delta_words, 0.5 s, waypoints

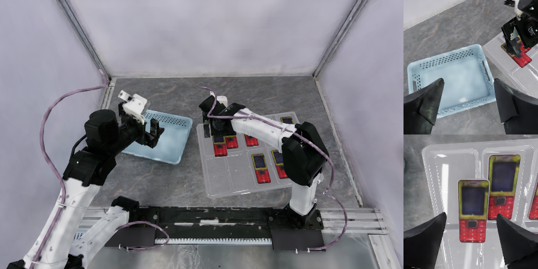R 50 765 446, -4 87 50, 100 0 8, 76. L -184 568 368, 45 36 82, 86 8 -50, 80. Camera 857, -2 87 50, 100 3 0

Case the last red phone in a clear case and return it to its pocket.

R right 3 down 16 near 3 tipnear 1 cw 1 tipright 1 open 1 L right 0 tipaway 0 open 1
